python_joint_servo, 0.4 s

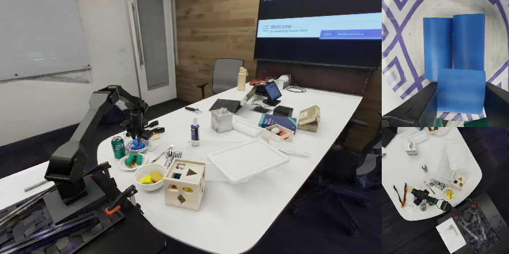R joints 34 154 117 -46 -12 16, 408 323 84, -1 25 -97, 32 -92 -24, 28. Camera -58 -579 638, 64 63 -45, 69 -72 -2
arm.servo_j([0.600, 2.685, 2.050, -0.802, -0.210, 0.285])
arm.gripper.move(0.028)

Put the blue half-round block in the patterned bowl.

arm.servo_j([0.600, 2.725, 2.039, -0.749, -0.213, 0.285])
arm.gripper.move(0.022)
